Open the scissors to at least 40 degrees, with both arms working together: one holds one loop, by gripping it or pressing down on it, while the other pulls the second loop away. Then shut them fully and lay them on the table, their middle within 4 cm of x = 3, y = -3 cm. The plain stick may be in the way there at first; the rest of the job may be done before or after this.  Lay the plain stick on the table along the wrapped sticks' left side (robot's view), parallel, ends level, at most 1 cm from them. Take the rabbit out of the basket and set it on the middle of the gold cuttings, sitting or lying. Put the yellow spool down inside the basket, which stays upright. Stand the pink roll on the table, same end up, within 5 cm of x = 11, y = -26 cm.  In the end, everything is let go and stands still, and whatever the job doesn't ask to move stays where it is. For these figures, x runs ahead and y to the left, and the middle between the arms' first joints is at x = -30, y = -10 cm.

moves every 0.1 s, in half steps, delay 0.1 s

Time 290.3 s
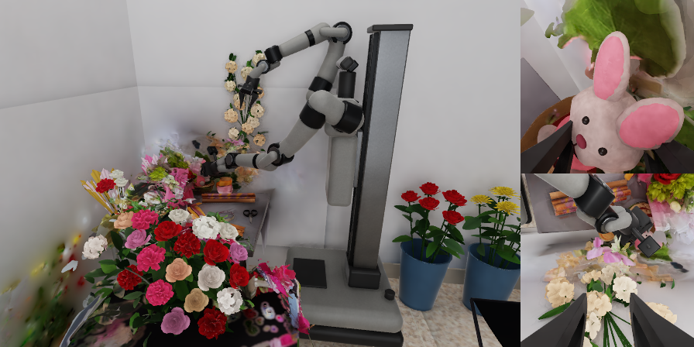C520 R488557601471596504405471514034e587481604 L436639626439547564578518561051e524588537

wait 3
L503492495
L509482491
L508476485
L507484481
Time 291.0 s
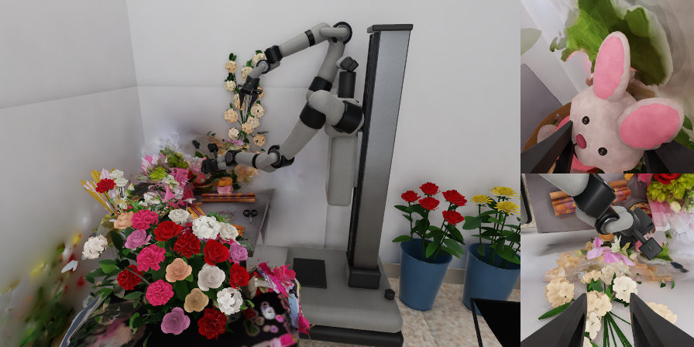C520 R488557601471596504405471514034e587481604 L437635626440546565578517560051e524590535

L511494476
L515496476496498501490
L516494473
L514494474
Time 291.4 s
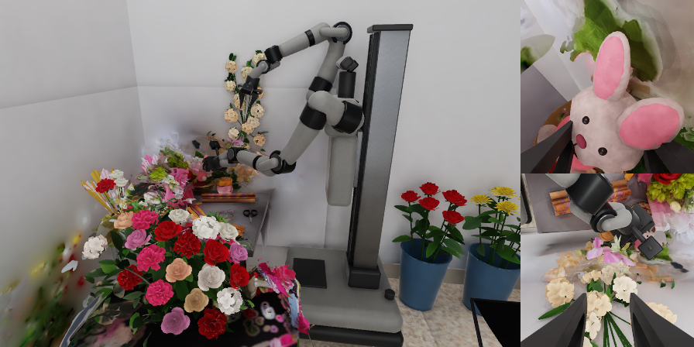C520 R488557601471596504405471514034e587481604 L439631623440546565578518559051e525594529

L514496474498498498490
L516496473
L513496480
L513500478496498499490
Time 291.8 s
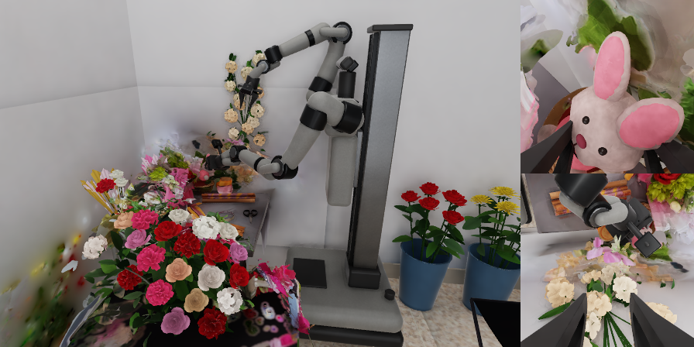C520 R488557601471596504405471514034e587481604 L443629618440547565578518559051e526597522

L516502473495498497490
L516500473496498499490
L516502471496498499490e515520480
L518504473495500497490e517520481
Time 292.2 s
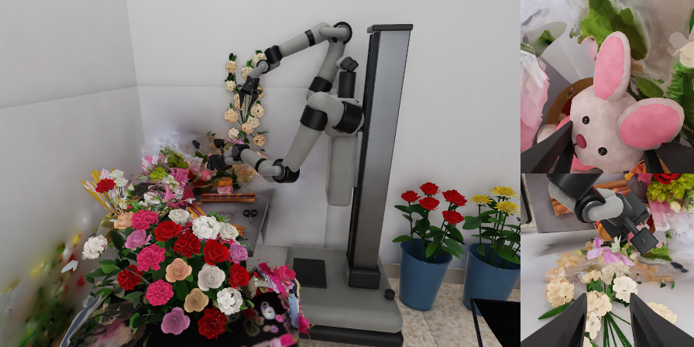C520 R488557601471596504405471514034e587481604 L447627614441550563579519559051e527599517

L519504475
L512502470496498499490
L509504476
L509504478495500497490
